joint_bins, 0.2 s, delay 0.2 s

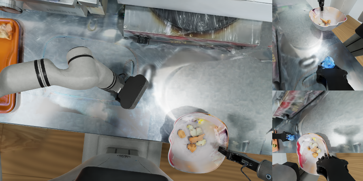R joints -31 72 -66 -108 -80 -99 179, 97 -332 77, 8 49 -87, -16 -85 -50, 4. L joints -68 -86 145 85 81 61 -126, 249 1 29, -18 -37 -91, -90 43 0, 36. Camera 278 15 808, -2 -4 -100, 12 -99 4

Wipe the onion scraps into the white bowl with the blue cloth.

153 124 119 142 125 129 137 0 128 128 128 128 128 128 128 0
